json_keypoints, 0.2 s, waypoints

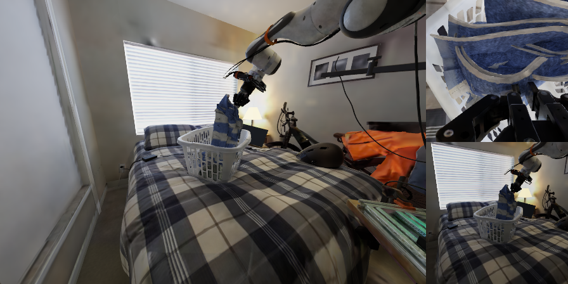R 608 -498 415, 50 15 -85, 69 -66 29, 11. Camera 470 332 415, 30 -92 -24, -95 -31 0
{"arm": {"points": [547.4, -516.5, 516.8, 597.0, -487.9, 410.2, 618.2, -508.1, 419.1]}}

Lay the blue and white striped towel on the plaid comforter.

{"arm": {"points": [541.7, -508.6, 551.0, 595.7, -485.3, 445.9, 609.3, -499.2, 451.7]}}
